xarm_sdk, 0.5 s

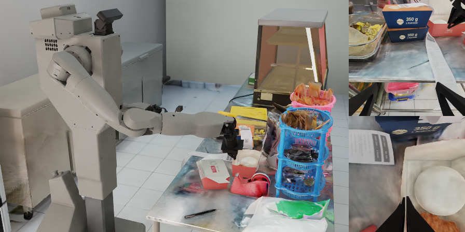R 754 64 58, 10 37 -92, 99 6 13, 2. L 445 253 91, 93 1 -36, 1 -100 0, 89. Base. Camera 1105 -1687 917, -34 88 -34, 93 36 0
right.set_servo_cartesian([754.3, 63.7, 57.6, 171.7, -21.4, 96.3])
right.set_gripper_position(20)
left.set_servo_cartesian([445.0, 253.2, 91.1, -179.9, -69.0, 0.5])
left.set_gripper_position(841)
base.move(0.0, 0.0, 0.0)

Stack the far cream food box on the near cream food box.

right.set_servo_cartesian([753.6, 56.0, 143.5, 171.5, -21.3, 96.7])
right.set_gripper_position(0)
base.move(0.0, 0.0, -0.1)
